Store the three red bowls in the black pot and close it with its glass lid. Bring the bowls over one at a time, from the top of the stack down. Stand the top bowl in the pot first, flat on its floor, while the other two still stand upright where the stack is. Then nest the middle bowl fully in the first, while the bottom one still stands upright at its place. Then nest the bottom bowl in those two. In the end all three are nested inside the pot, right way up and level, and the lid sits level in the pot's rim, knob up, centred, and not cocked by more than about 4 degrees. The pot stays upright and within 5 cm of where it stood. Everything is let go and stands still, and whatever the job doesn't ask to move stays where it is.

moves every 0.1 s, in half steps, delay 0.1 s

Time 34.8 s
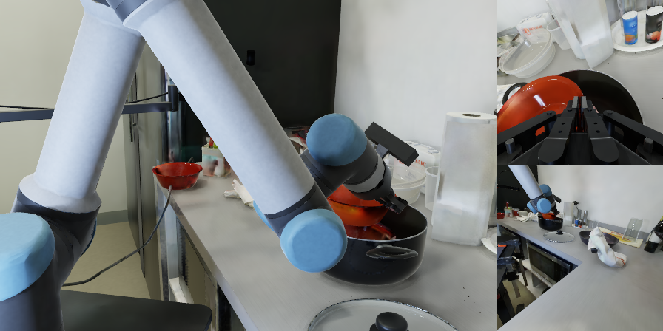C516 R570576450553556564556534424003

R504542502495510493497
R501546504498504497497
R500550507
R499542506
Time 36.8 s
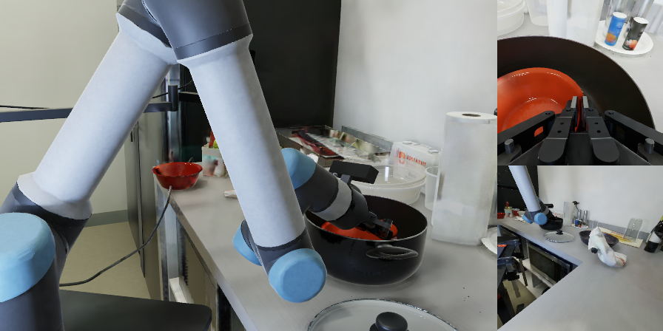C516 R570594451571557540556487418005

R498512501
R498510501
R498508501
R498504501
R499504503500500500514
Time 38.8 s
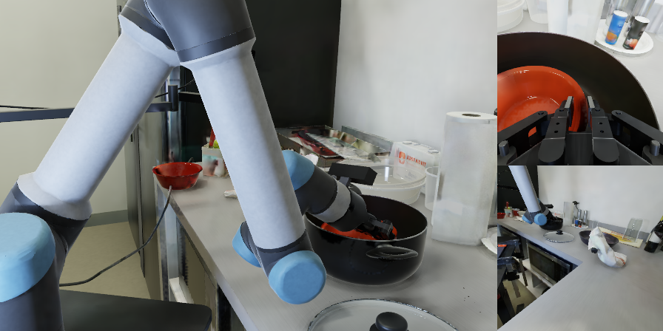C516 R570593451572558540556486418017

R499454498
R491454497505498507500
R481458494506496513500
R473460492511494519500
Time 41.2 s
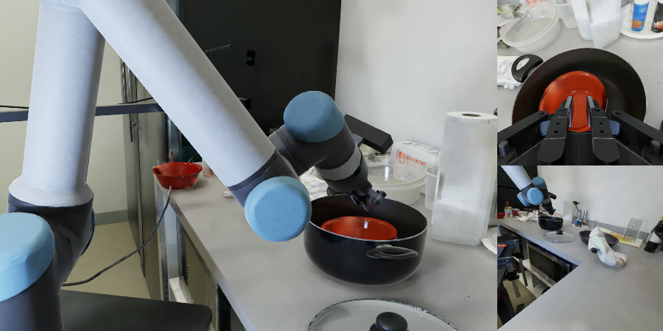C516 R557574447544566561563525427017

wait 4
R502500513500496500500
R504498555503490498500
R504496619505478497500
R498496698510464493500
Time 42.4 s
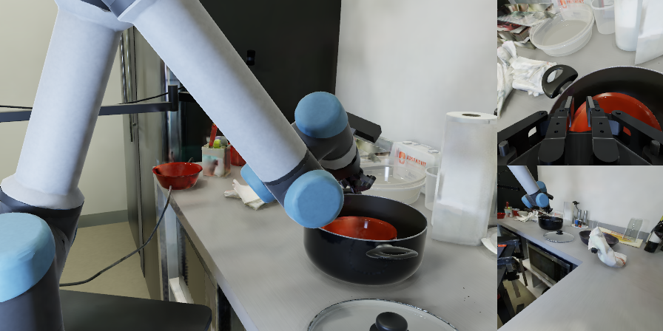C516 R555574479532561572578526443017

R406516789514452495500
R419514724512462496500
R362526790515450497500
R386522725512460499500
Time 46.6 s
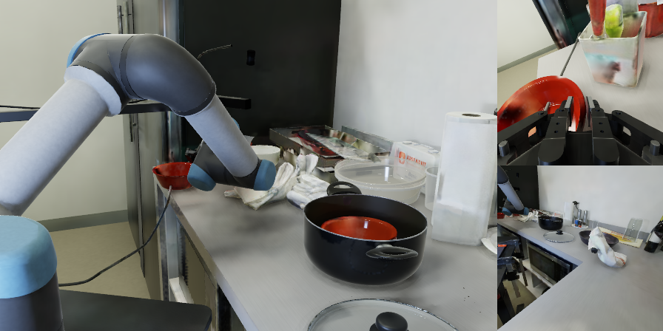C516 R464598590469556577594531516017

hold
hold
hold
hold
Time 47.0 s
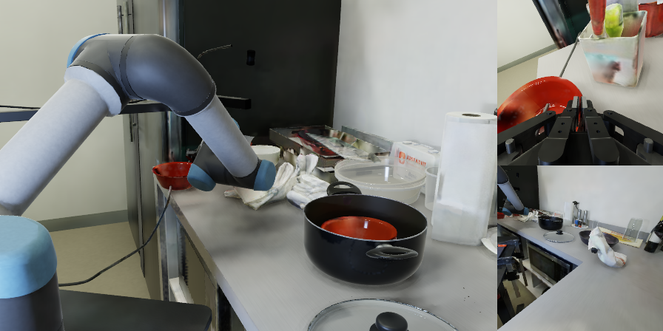C516 R464597590469555577594531516003

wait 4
R500490500501500502497
R500480500504502502497
R502468499509504503497
R502456499514506503497
R501458497516506501497
R501456497517506503497
R501456497517506503497
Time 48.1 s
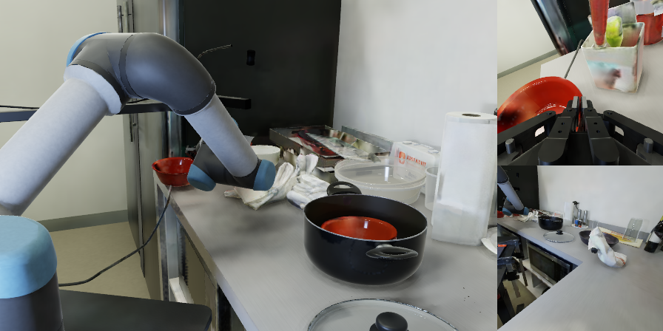C516 R464593590470551581594531516003

R499456496519506504497
R498454494522506504497
R501464494517504503497
R501474494511504502497
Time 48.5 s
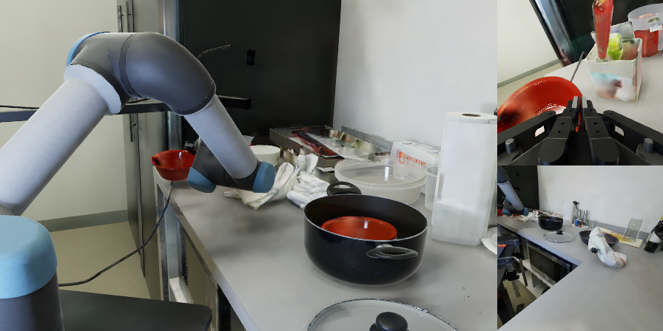C516 R464588590471544585594531516003

R501486494506502501497
R502494496
R502498496
R502498496
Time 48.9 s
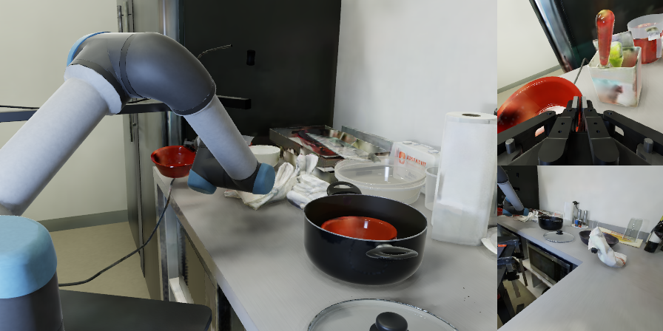C516 R464587589472542586594531516003

R501498497
hold
hold
hold
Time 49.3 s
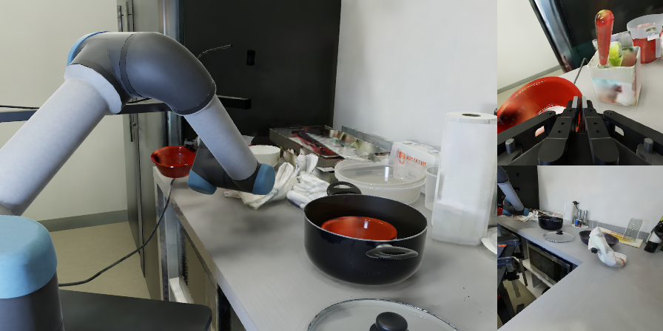C516 R464586589472542586594531516003

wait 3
R518496495500502500497
R568484472498510501497
R641468434495520503497
R724450384490532507497
R697456395492528506497
R750444344488538508497
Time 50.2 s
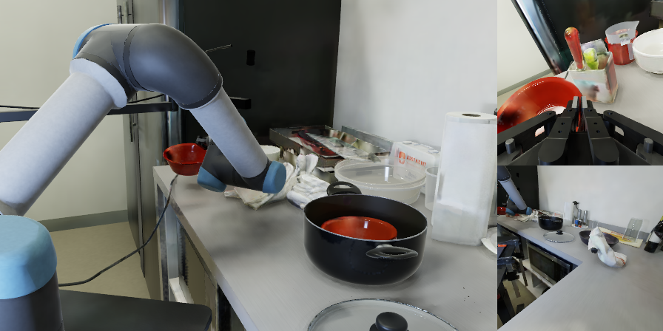C516 R478583583478543588594532509003

R689458376492528506497
R739446318490540510497
R681458353493530507497
R727446287490542510497
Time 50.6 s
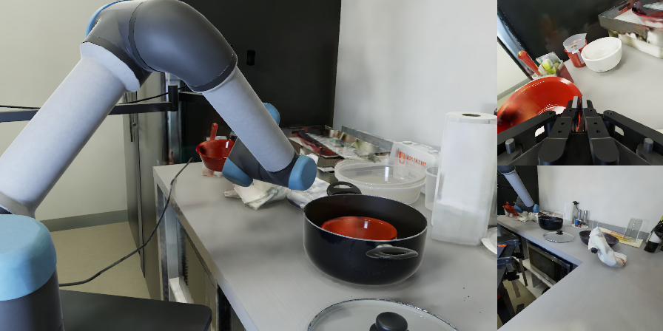C516 R508576563490546588593535492003

R672460327491534508497
R707450257491544511497
R654462308492534510497
R678456241492546513497
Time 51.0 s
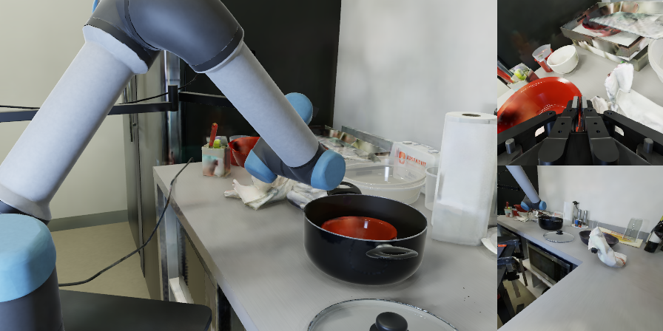C516 R532570539503549587589538476003

R629468296494536512497
R642462234493546515497
R601474294495536511497
R604472243495544513497
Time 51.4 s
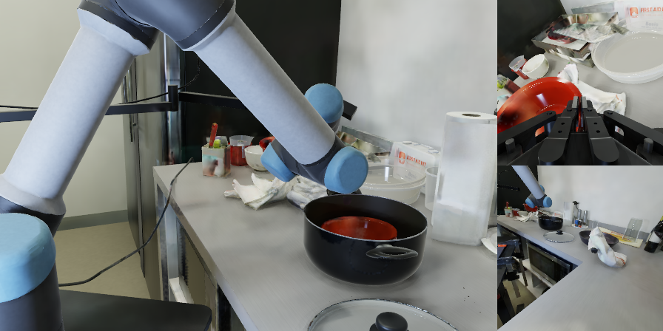C516 R550565511515552584582542460003

R573480303495534511497
R567480264495540513497
R555482246496544515497
R540488295499536513497
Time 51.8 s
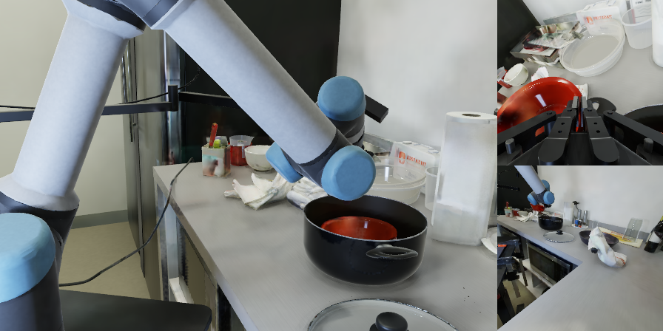C516 R559562484526554580572545447003

R529492295499536513497
R516496323501532512497
R507498356500526510497
R502500401500518507497
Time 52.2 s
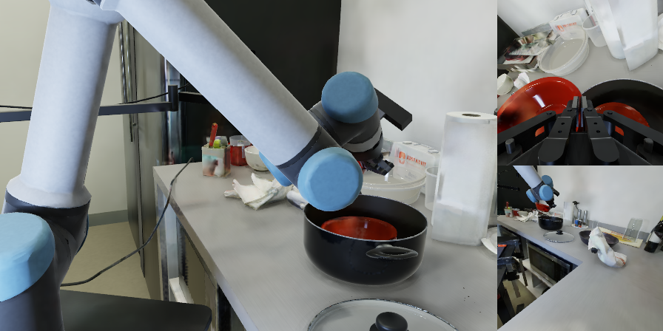C516 R563561460534556575561548437003

R500502440501510504497
R500502468499506503497
R500502486
R500502493
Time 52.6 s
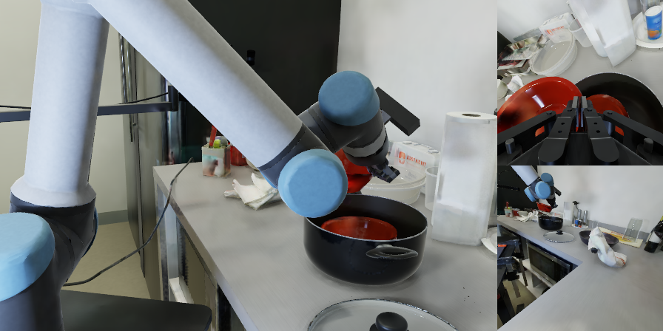C516 R563560453537557574557549434003

hold
hold
hold
hold
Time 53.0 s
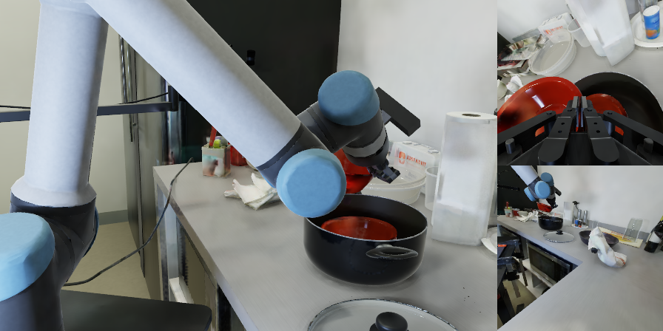C516 R563561452537557573556549433003

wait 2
R504512499498502497497
R510522498495504493497
R514532495495506489497
R518540495494508487497
R520544494494508487497
R520546494494510487497
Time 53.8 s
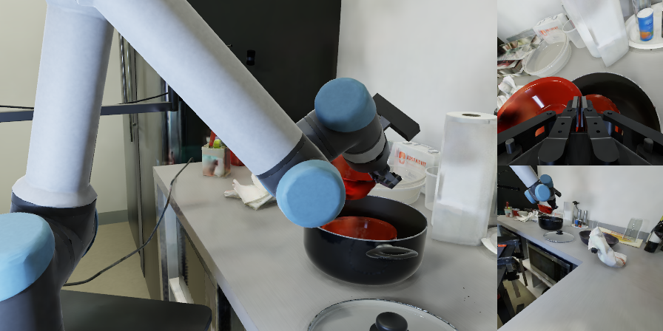C516 R565564451542557571557545431003

R518542495493508490497
R518542495493510490497
R518542495492508488497
R518544495494510487497
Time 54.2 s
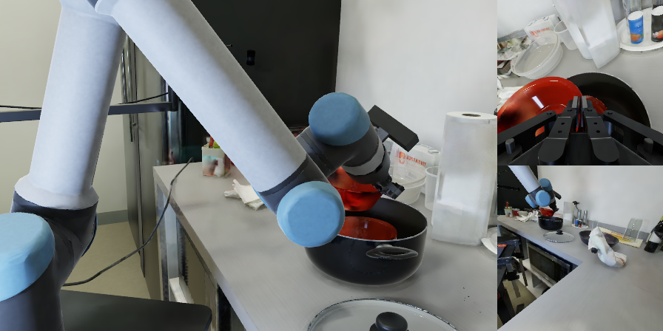C516 R567569450547557567556540427003

R518546495494510487497
R520546494494510487497
R520548494494510487497
R518544495494508487497
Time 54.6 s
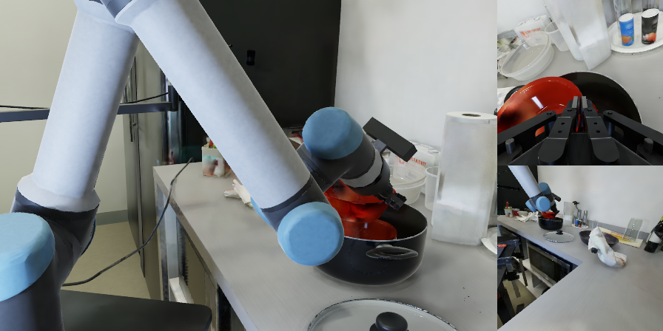C516 R570574449553556564555535424003

R512544499494506492497
R507546503497504495497
R502548506
R501550509
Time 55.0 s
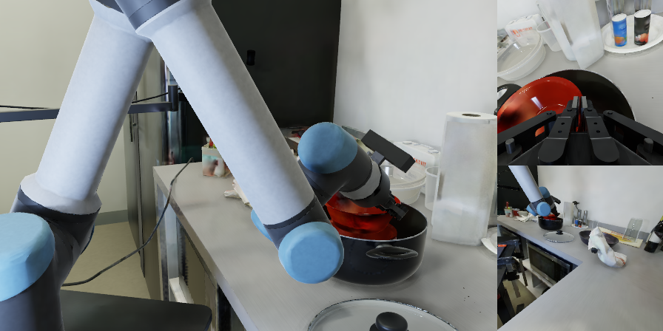C516 R571580449557556561554531422003

R498542508
R498540508489500491497
R497538507477500484497
R497538507467500477497
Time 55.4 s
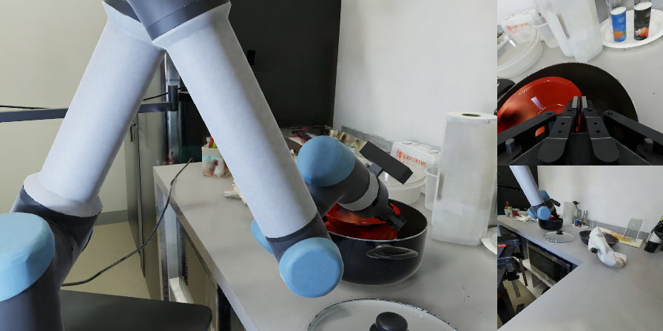C516 R572585449558556559554528421003

R498540504459500472497
R498538504458498471497
R498538504458498471497
R498534504463498475497
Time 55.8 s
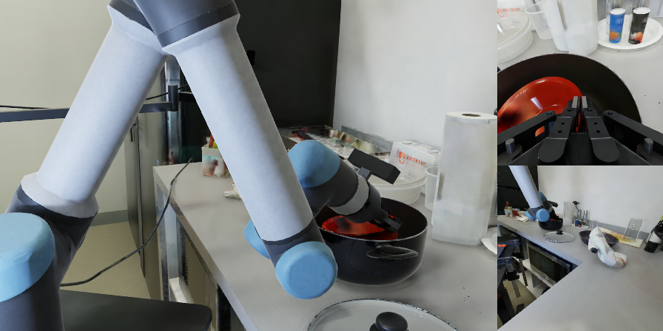C516 R572589450564558550556508418003

R497532502468500478497
R497528502477500484496
R497524502484500491496
R497520502492500496495
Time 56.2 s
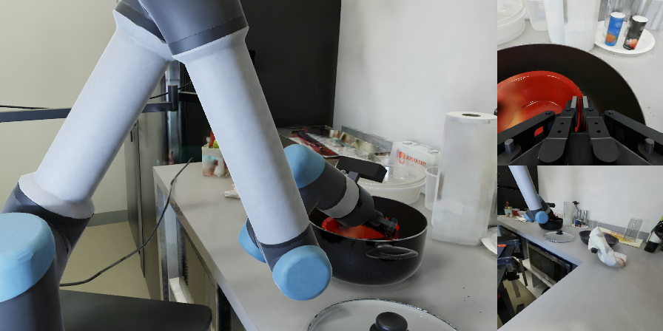C516 R572591450569558543556494418005

R497516502
R498512501
R498510501
R498506501
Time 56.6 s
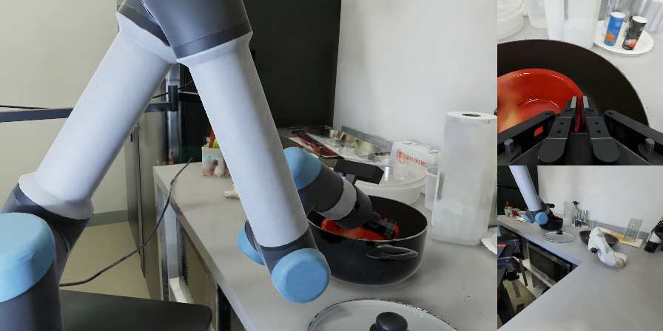C516 R571593450570558542556491418005

R498504501
R498504501498500501514
R498504501498500501511
R498504501498500501511
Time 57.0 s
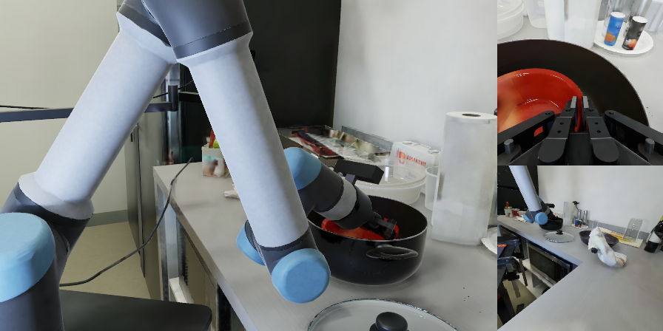C516 R571593450570558542556491418005

R498504501498500501511
R498504501
hold
hold
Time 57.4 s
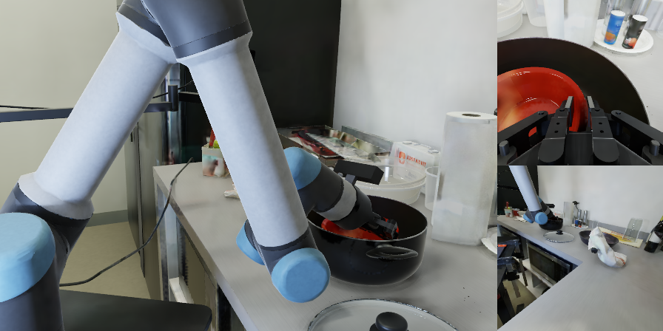C516 R571593450570558541556491418017

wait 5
R500488500500500500505
R500476500500500500505
R500464500500500500505
R500454500
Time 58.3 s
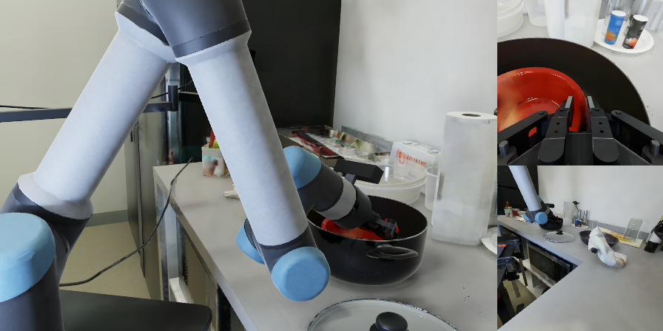C516 R571592450570558541556491418021

R500452500
R489456498498498508510
R479460495494498516510
R474466494493498522510
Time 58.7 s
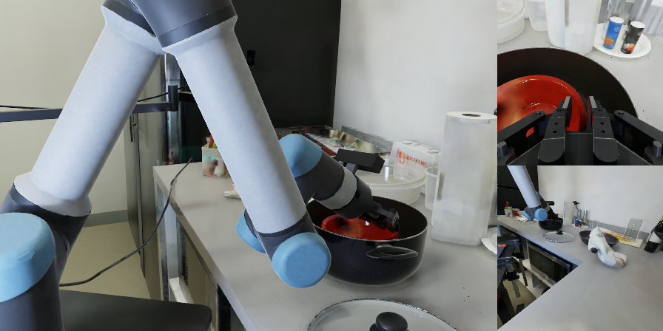C516 R571587450569560541557492418022

R467468491489498527520
R463470489489498530511
R463472489489498530511
R462472490489498530520
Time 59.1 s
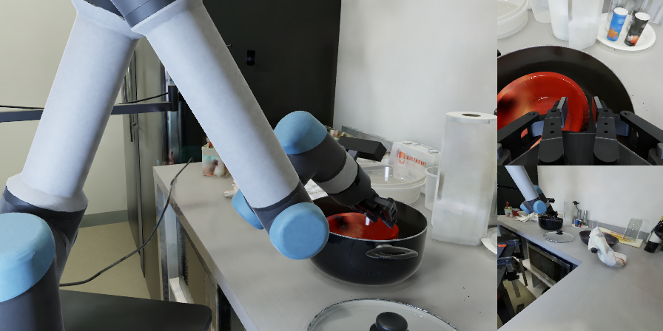C516 R567584449561569539558495419041

R462470490487498531511
R464470491489498530510
R463468489489498530520
R463466489489498530511
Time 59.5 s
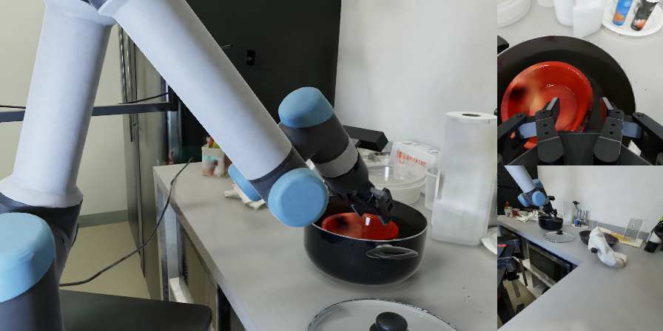C516 R562582448550578536559499420052

R466468489489498530510
R464466491489498530520
R464466491487498531510
R464468491489498530510
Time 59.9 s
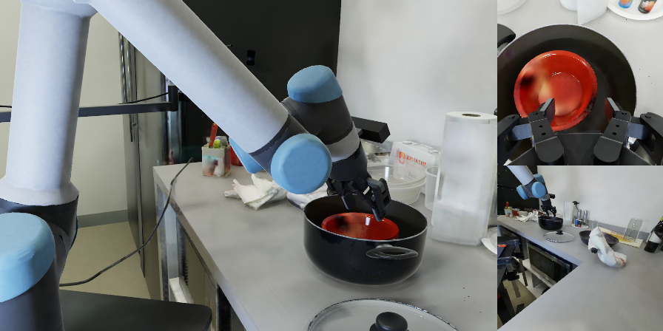C516 R557579447539586533560503420062

R474472494490500521510
R484478494495500513500
R493484497497500507500
R499488498
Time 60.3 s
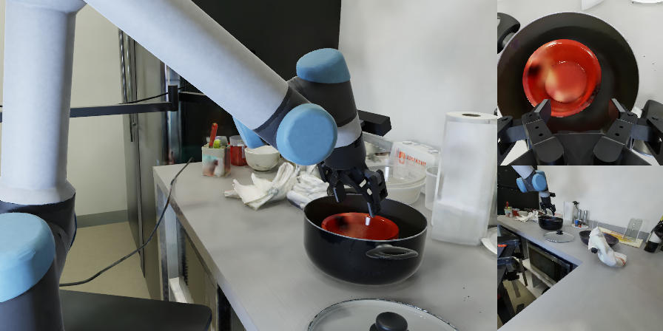C516 R554577446531590529560506420072

R500490500
R503490501
R503492501
R503494501
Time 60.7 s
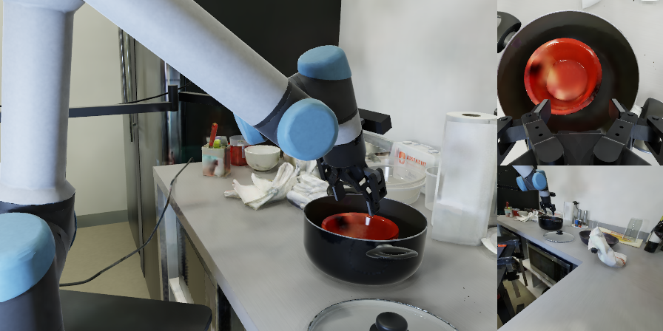C516 R554576446530591529560506420072

R503496501
hold
hold
hold
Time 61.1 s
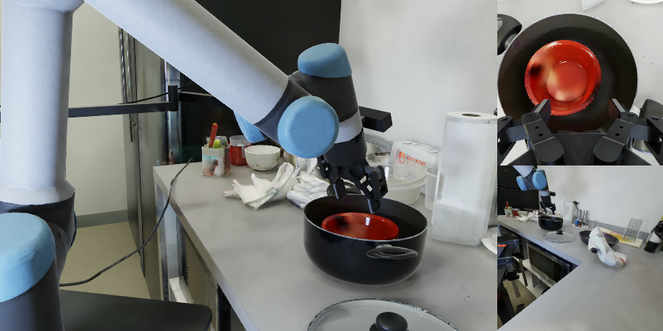C516 R554575446531590529560506420072

hold
R504504485497500502500
R515512444488502508500
R526520387479504515500
R532526325467506526500
R528528274461506535500
R515524241457506544500
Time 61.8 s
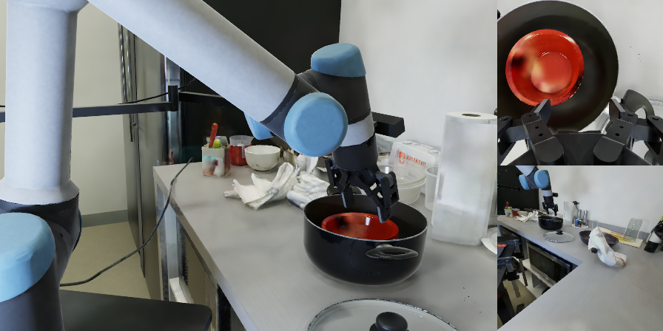C516 R557577435526594522559502419072

R505516292467504537500
R491508297470502538500
R481502321476502536500
R478500352482500530500
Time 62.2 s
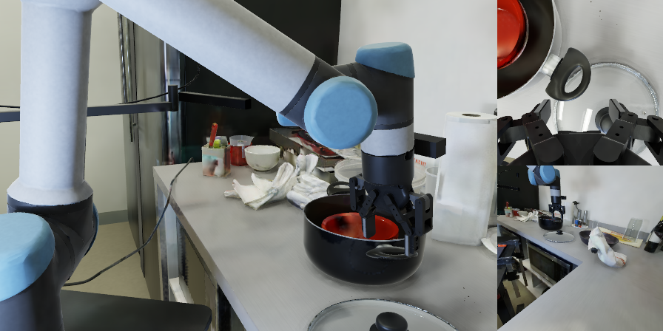C516 R558580405509599505557499418072

R482498396489500522500
R487498436493500515500
R493498466496500508500
R497500482
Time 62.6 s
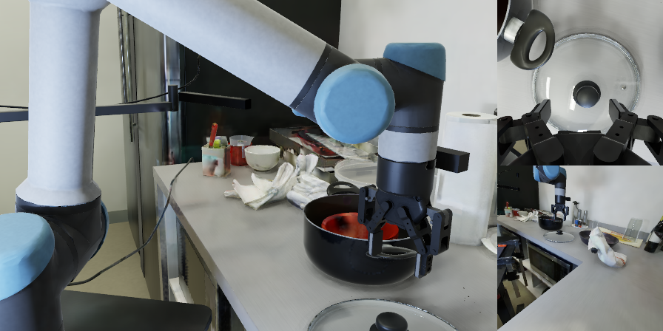C516 R556579393500600501557500418072

R499500491
R498500494
hold
hold
